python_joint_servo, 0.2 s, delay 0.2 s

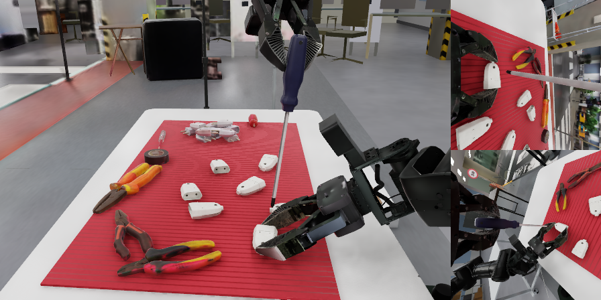R joints -88 -22 85 -97 127 -33 -38, 422 186 295, -10 75 -65, -96 -25 -15, 26. L joints -5 53 -48 -109 56 5 38, 461 208 15, 83 -10 -54, -12 -99 0, 61. Camera 483 787 395, 6 -93 -36, -100 -6 0
right.servo_j([-1.541, -0.390, 1.483, -1.686, 2.219, -0.577, -0.661])
right.gripper.move(0.026)
left.servo_j([-0.094, 0.920, -0.830, -1.905, 0.975, 0.087, 0.660])
left.gripper.move(0.061)

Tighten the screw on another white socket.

right.servo_j([-1.552, -0.335, 1.540, -1.554, 2.325, -0.432, -0.832])
right.gripper.move(0.000)
left.servo_j([-0.103, 0.993, -0.840, -1.894, 0.955, 0.080, 0.489])
left.gripper.move(0.050)
